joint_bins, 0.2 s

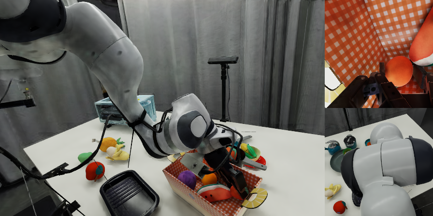R joints -7 41 -22 -112 -30 165 35, 582 -334 45, 10 -43 -90, 48 81 -33, 48. Camera 175 -469 486, 67 67 -32, 66 -74 -15

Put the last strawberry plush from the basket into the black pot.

127 129 129 128 128 129 127 22
